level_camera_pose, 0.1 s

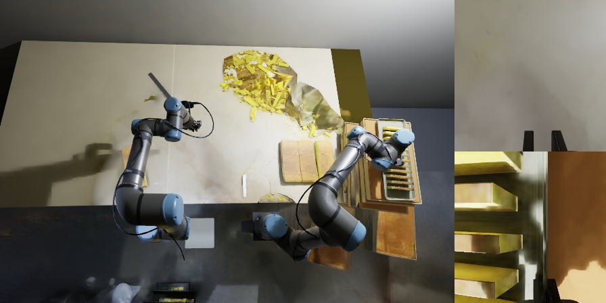R 891 1265 361, 29 96 -3, -95 29 7, 5. L -107 1362 532, 28 96 1, 96 -28 1, 17. Camera 1566, 5 96 28, 100 -6 0
R723816340529596497405529507005 L473840383528596501596472501017

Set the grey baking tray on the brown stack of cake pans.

R723817340529596497405529507000
